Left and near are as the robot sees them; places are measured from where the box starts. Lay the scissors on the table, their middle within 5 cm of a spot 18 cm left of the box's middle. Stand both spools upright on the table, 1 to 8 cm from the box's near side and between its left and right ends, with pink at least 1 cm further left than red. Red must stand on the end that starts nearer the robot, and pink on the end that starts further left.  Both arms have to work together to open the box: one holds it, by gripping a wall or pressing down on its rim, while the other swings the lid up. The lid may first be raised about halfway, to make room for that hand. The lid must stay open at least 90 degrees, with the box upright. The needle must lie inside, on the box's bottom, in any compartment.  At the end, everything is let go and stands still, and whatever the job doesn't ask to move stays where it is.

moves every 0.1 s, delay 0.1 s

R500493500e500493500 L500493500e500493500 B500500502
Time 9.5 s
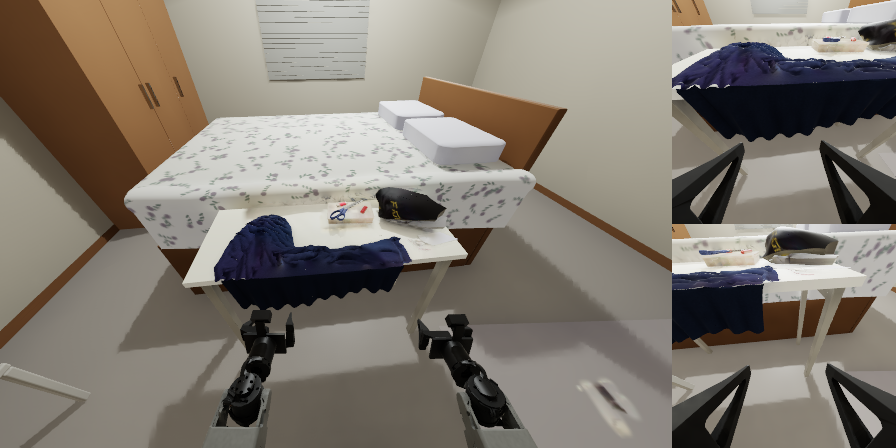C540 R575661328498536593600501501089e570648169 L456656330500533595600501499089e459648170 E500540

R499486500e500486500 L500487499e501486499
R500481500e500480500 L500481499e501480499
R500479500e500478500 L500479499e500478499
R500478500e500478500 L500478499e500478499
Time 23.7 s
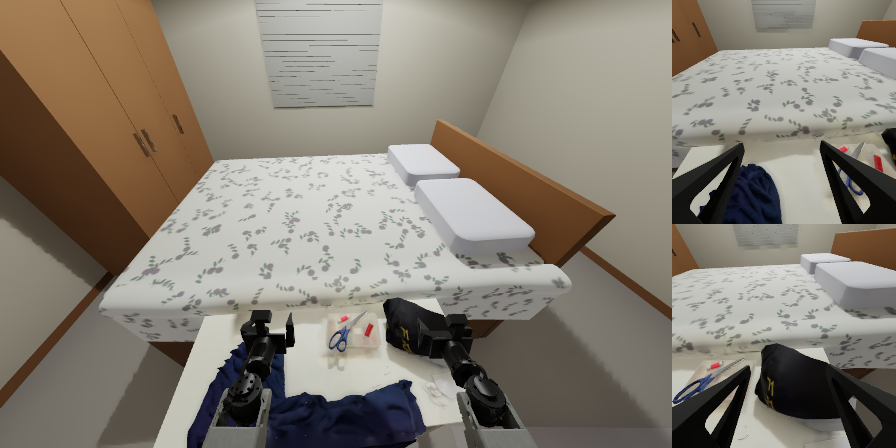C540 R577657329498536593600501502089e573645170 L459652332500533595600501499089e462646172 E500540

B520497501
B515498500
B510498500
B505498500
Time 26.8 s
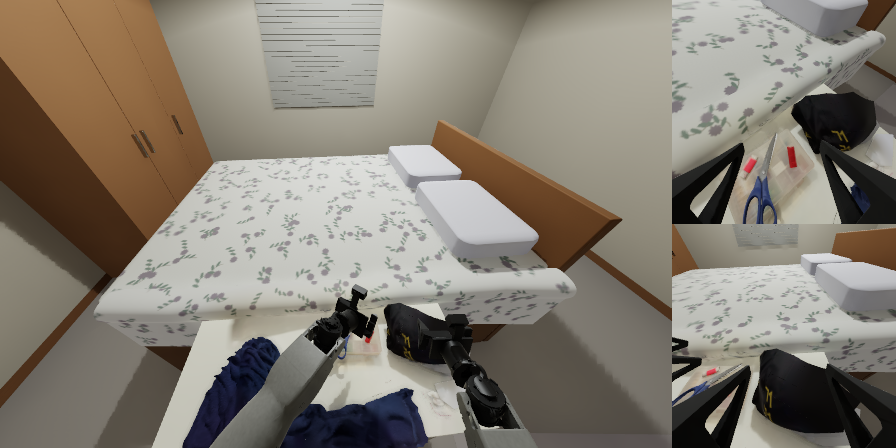C540 R575657322498536593600501502089e571645163 L527673336553562558579490439089e433649218 E500540

L498520502495506509500e482488530
L494521502495505509500e482487528
L490521502495505509500e483487526
L488519503496504509500e485487523
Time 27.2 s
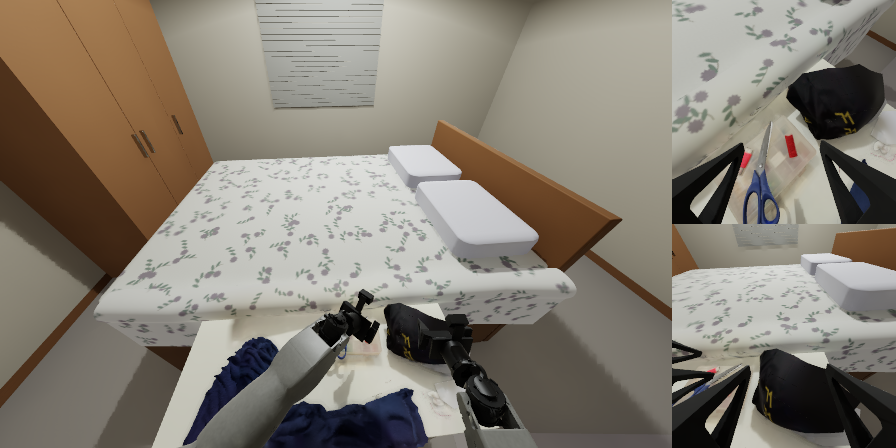C540 R575657322498536593600501502089e571645163 L527683335549573548574494433089e426645229 E500540

L486517504496503509500e486487521
L486516503496503508500e487488519
L484513504497502507500e488488517
L484512503497502506500e489489514
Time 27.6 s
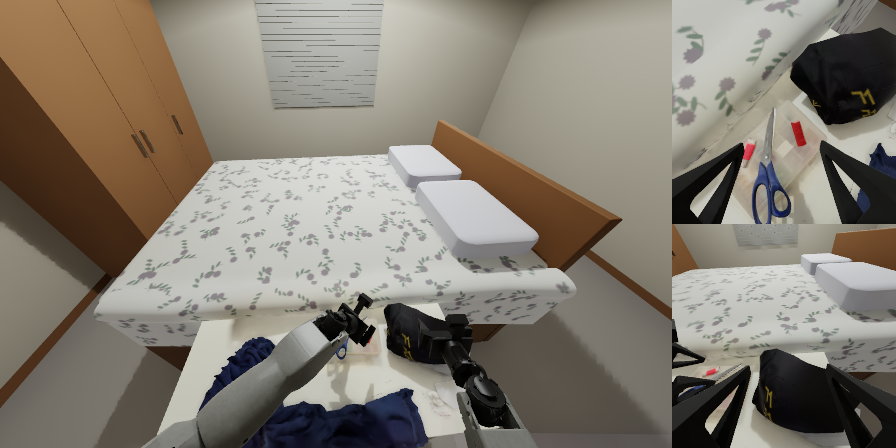C540 R575657322498536593600501502089e571645163 L523690334543580541571497430089e422641236 E500540

L485510503498501506500e491491512
L488508503498501505500e493492509
L492505502499501503500e495494507
L494502502e497496504
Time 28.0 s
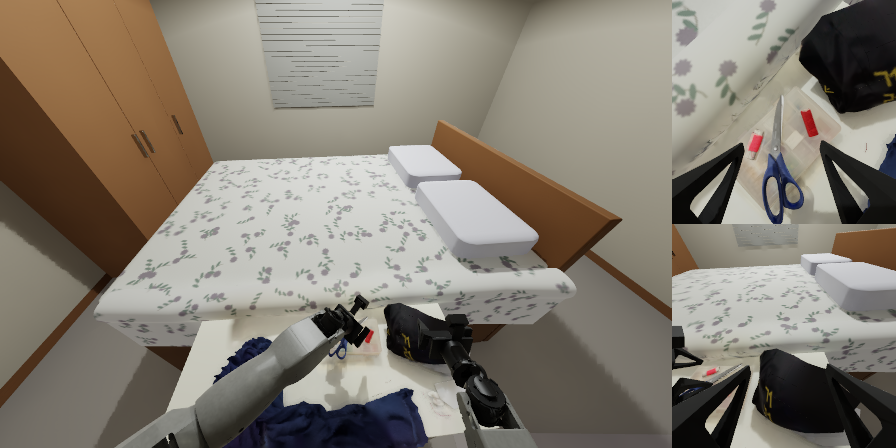C540 R575657322498536593600501502089e571645163 L518694335539584538570500429089e419639240 E500540

L496500501e498497502
hold
hold
hold
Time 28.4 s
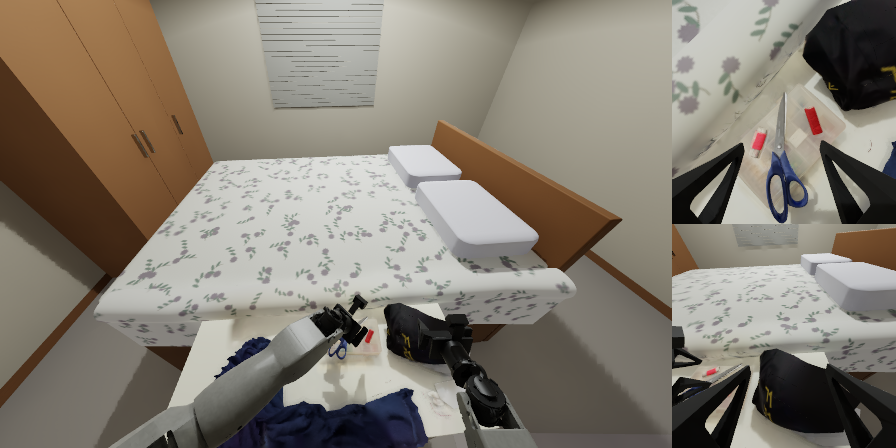C540 R575657322498536593600501502089e571645163 L518694335538584538570500429089e418638240 E500540

hold
L499504500499500501488
L499507501499500501488
L500511501500500500474
L500513501500500500480e494492511
L500514501500501500471e493490513
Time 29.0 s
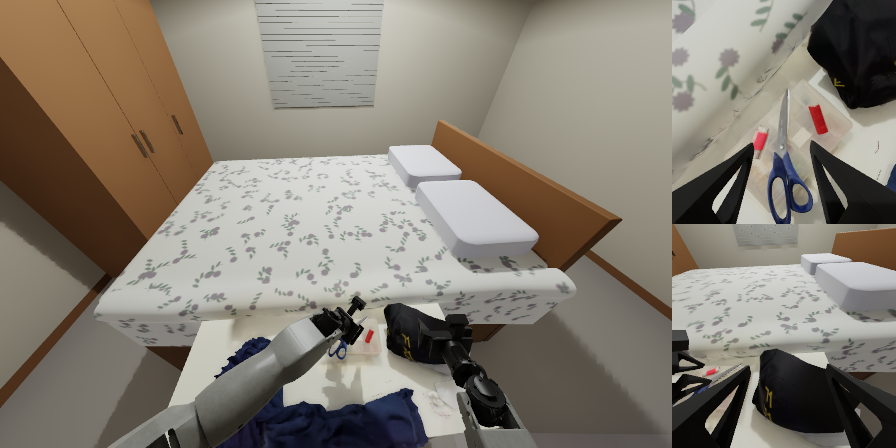C540 R575657322497536593600501502089e571645163 L518699334538585537570499429055e418637242 E500540

L498510505501501500481
L493510511502499501491
L497515504
L500514500e499495508
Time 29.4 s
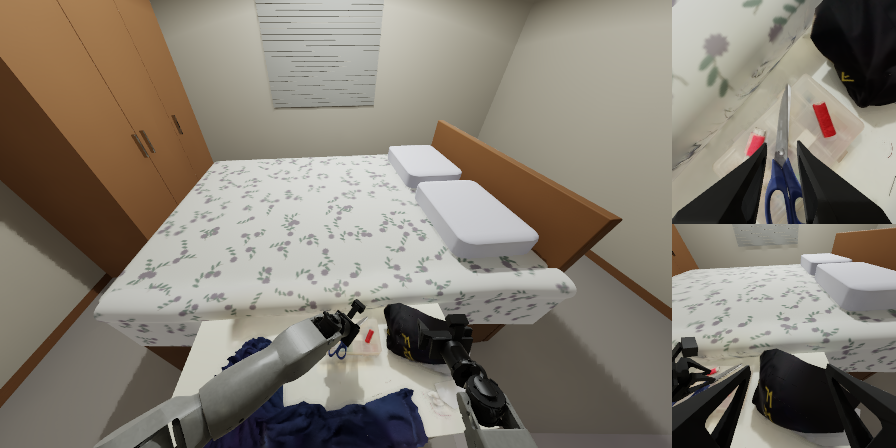C540 R575657322498536593600501502089e571645163 L516706336537585537570501428035e417636245 E500540

L502512498e498493510
L500506501
L498502506
L499502503
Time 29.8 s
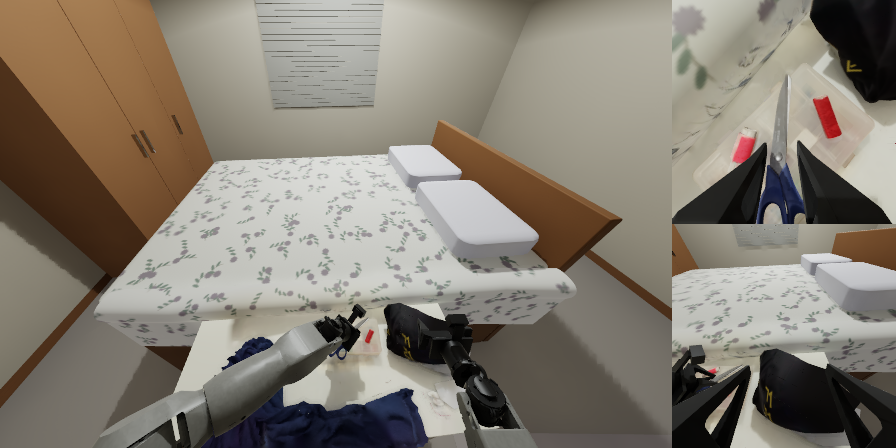C540 R575657322498536593600501502089e571645163 L517709335538585537569500428035e417635246 E500540

hold
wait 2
L499499501500500500492
L499499500500500500492
L500499500500500500485
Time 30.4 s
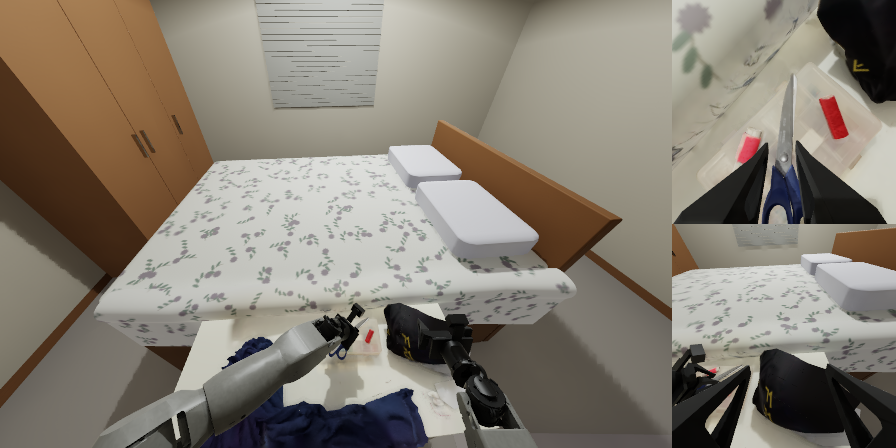C540 R575657322498536593600501502089e571645163 L516709336537585537570501428027e417635247 E500540

L501498499500500500485
L501498499500500500487
L501498499500500500488
L501499500500500500492
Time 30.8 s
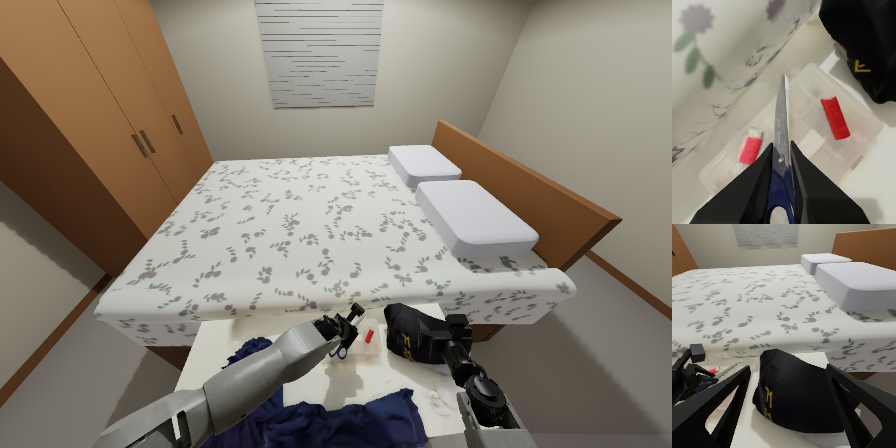C540 R575657322498536593600501502089e571645163 L516709336538585537570501428020e417635247 E500540

L501499500500500500492
L500498500500500500492
hold
L499483500
L499468500
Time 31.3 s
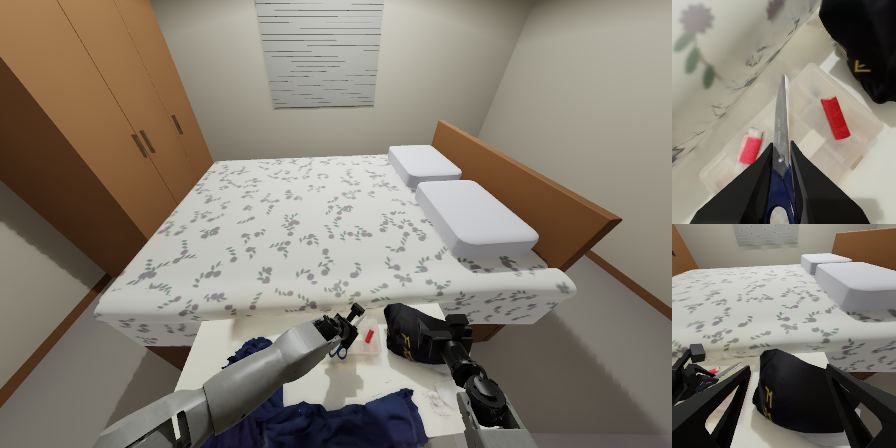C540 R575657322498536593600501502089e573645163 L517709335537585536569500428020e416634246 E500540

R495504499498493498500 L482468499501495499490
R490509497496486497500 L459477501501490500490e469486487
R490513496495481494492 L442495495500487501490e462483481
R496509497497487495492 L459505493499493502490
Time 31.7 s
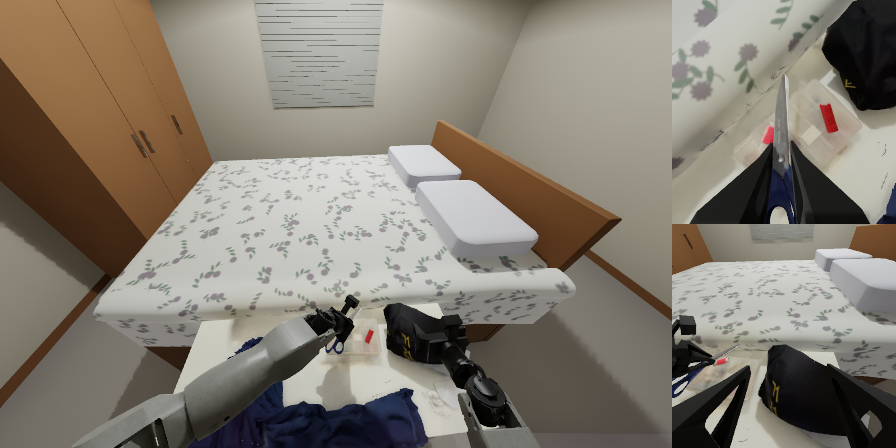C540 R570660320483540590598499519085e581644163 L506698336534584541577500437020e409632242 E500540

R493511497496484495493 L460505493499492502490
R486512498495481495491 L455500495500488500490
R490510498496484495492 L468497497501492499490e479486490
R494511499496483494500 L459504493499492501490e475482490
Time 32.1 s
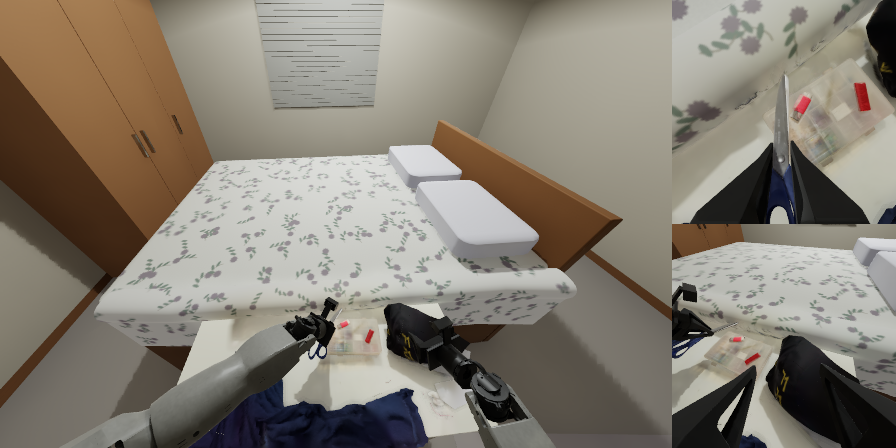C540 R565666319466547581591495541072e597643167 L490699334528584546585501447020e400628236 E500540

R489512498495480494493 L453509496499490501490
R491510498496484495493 L467503504501492501490
R495509500497483494500 L468513495499493501490
R488513498495478494493 L479526496500495500490
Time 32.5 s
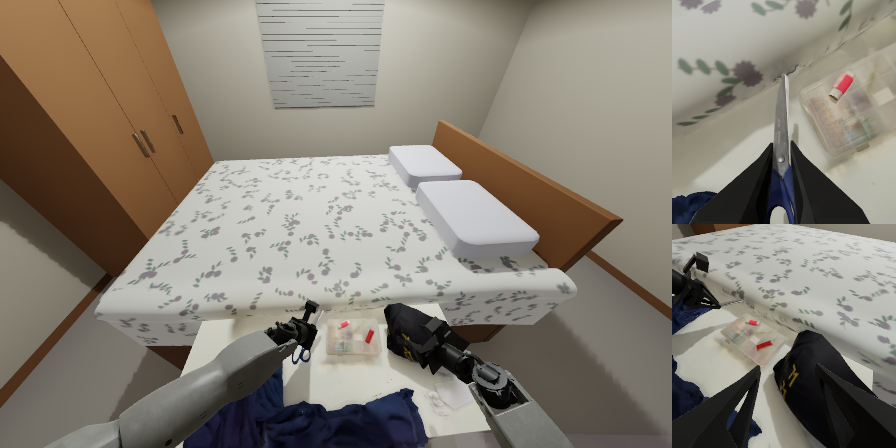C540 R561671317451554568578494562065e613640175 L476702333522585547590501457020e394624232 E500540

R485517497494473492493 L489540495
R492515501495474491490 L496536497e509506504
R492513502496475492493 L503524499e509505505
R491513503496476492490 L505510502
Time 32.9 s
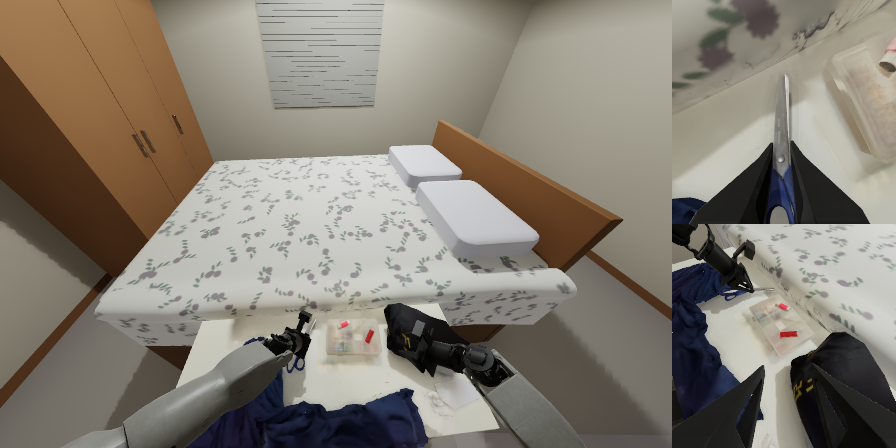C540 R553679313435565539548495587051e627637190 L473717329521586546591501458020e395625230 E500540

R490512503496478494493 L502502507
R494506505498485496500 L499500506
R497504506499488496500 L500499503
R494506502498485496500 L499500503
